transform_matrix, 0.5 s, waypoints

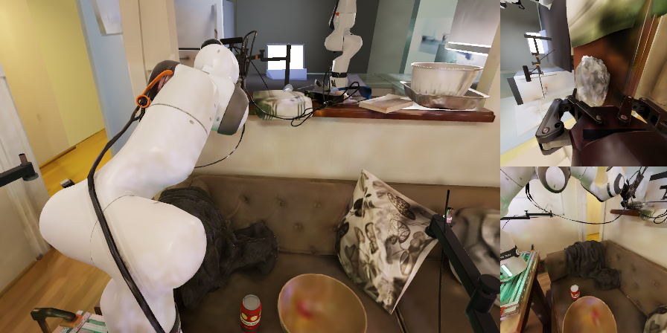R 947 140 812, 82 13 -56, -56 -8 -83, 85. Camera -282 -255 1072, 87 20 -44, 23 -97 0
matrix: 0.152 -0.557 0.816 0.947 -0.988 -0.078 0.131 0.140 -0.010 -0.827 -0.562 0.812; gripper: 0.085

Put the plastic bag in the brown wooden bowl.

matrix: 0.142 -0.545 0.826 0.973 -0.990 -0.077 0.120 0.140 -0.002 -0.835 -0.551 0.788; gripper: 0.081
